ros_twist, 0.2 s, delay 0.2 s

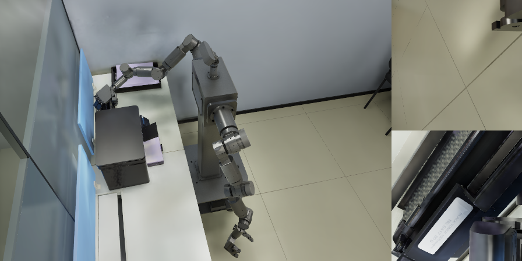R 651 -450 39, -6 -26 -96, -100 1 6, 66, tips -59 -54 144, -76 -129 142, -53 -148 141, -5 -90 65. L -88 617 -340, -84 43 -33, 47 29 -83, 123, tips -62 49 146, -92 187 128, -70 213 122, -11 105 32. Base. Camera 372 1270 1636, -14 -64 -76, -98 21 0

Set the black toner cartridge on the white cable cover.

right_twist: {linear: {x: -0.014, y: -0.001, z: 0.111}, angular: {x: -0.03, y: 0.01, z: 0.00}}
right_gripper: {position: 0.068}
right_thumb: {thumb_x: 0.000, thumb_y: 0.000, thumb_z: 0.000}
right_index: {index_x: -0.012, index_y: -0.021, index_z: 0.007}
right_middle: {middle_x: 0.000, middle_y: 0.000, middle_z: 0.000}
right_ring: {ring_x: 0.000, ring_y: 0.000, ring_z: 0.000}
left_twist: {linear: {x: 0.000, y: 0.000, z: 0.000}, angular: {x: 0.00, y: 0.00, z: 0.00}}
left_gripper: {position: 0.124}
left_thumb: {thumb_x: 0.000, thumb_y: 0.000, thumb_z: 0.000}
left_index: {index_x: 0.000, index_y: 0.000, index_z: 0.000}
left_middle: {middle_x: 0.000, middle_y: 0.000, middle_z: 0.000}
left_ring: {ring_x: 0.000, ring_y: 0.000, ring_z: 0.000}
cmd_vel: {linear: {x: 0.000, y: 0.000}, angular: {z: 0.00}}
